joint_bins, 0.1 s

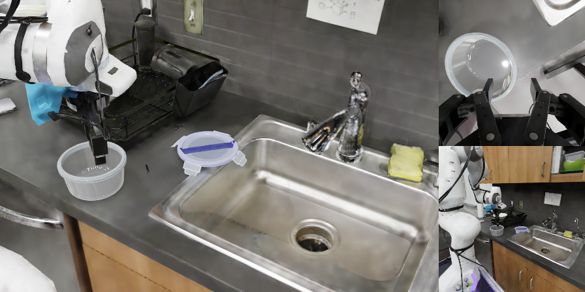R joints 9 -1 23 -143 5 148 60, 414 271 260, 6 10 -99, -53 -84 -12, 55. Camera -92 -394 818, 67 48 -56, 59 -81 0

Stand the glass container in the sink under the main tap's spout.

130 130 127 129 124 129 133 161
